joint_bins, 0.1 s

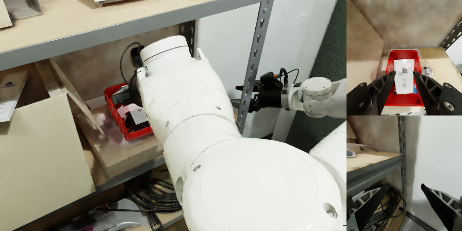R joints -124 -93 98 -99 -1 -7 8, 354 -241 -48, 94 -1 -33, -1 -100 -2, 78. L joints 20 -30 -2 -110 -90 30 21, 505 113 141, 59 -40 -70, -55 -84 1, 41. Camera 159 566 599, 35 -65 -68, -88 -48 0

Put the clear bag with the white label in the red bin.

128 128 128 128 128 128 128 255 130 125 128 133 129 128 127 120
